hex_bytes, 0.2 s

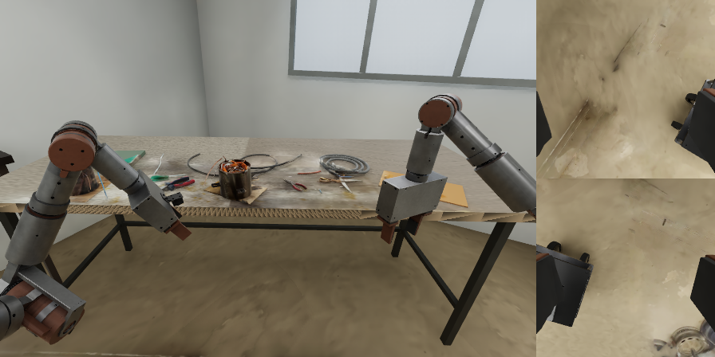R 319 384 493, -1 100 1, 92 0 39, 72. L -216 382 515, 42 87 27, 53 0 -85, 72. Base. Camera 502, 0 44 90, 100 -1 0

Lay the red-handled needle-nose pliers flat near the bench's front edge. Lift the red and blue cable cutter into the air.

80080080080080080000080080080080080080000087C808814
